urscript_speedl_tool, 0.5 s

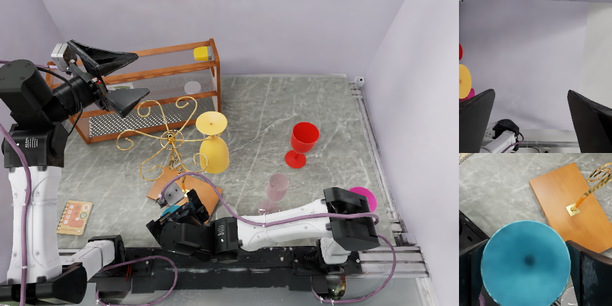R -138 799 276, -60 46 66, 74 1 67, 89. L -179 448 447, 69 1 72, -1 -100 2, 89. Camera 949, 1 86 51, 100 -2 0

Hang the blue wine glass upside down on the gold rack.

speedl(in_tool([0.001, 0.001, -0.001, 0.00, 0.00, 0.00]), a=5) # right
rq_move(1) # right
speedl(in_tool([0.000, 0.000, 0.000, 0.00, 0.00, 0.00]), a=5) # left
rq_move(0) # left
